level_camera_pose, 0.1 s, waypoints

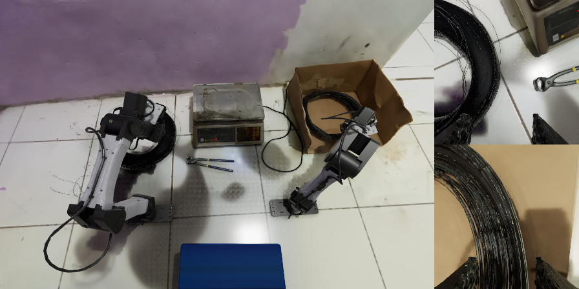R 633 917 532, 49 80 35, 25 26 -93, 43. L -221 724 436, 18 87 45, 93 0 -38, 45. Camera 992, 0 89 46, 100 0 0
R658729383549580535525526407043 L445681359518587545593500462045

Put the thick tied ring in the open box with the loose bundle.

R654722380550579536525527407043 L445681359518587545593500462046
